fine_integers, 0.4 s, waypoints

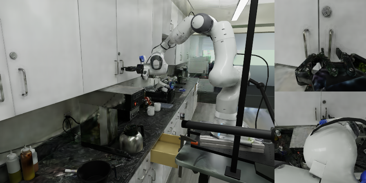R 759 -60 569, 94 35 1, 35 -94 0, 45. Camera -89 1089 699, 52 -83 -22, -85 -53 0
75886,-5992,56934,-20230,-3609,-20330,4469

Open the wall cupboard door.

75664,-5956,56831,-20226,-3632,-20306,4432
